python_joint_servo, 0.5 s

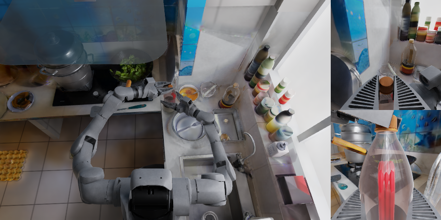R joints -39 -28 -15 -82 23 -6 40, 661 -73 137, 65 74 -20, 75 -66 1, 106. L joints 11 34 35 -97 -37 37 -34, 648 -87 273, 41 -84 -34, -90 -44 0, 31. Camera -92 -32 1322, 48 -2 -88, -1 -100 2
right.servo_j([-0.682, -0.497, -0.259, -1.438, 0.393, -0.099, 0.699])
right.gripper.move(0.106)
left.servo_j([0.198, 0.588, 0.618, -1.689, -0.650, 0.640, -0.596])
left.gripper.move(0.031)

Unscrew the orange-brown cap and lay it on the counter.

right.servo_j([-0.682, -0.497, -0.259, -1.439, 0.393, -0.098, 0.702])
right.gripper.move(0.065)
left.servo_j([0.445, 0.432, 0.490, -2.068, -0.712, 0.939, 0.045])
left.gripper.move(0.000)
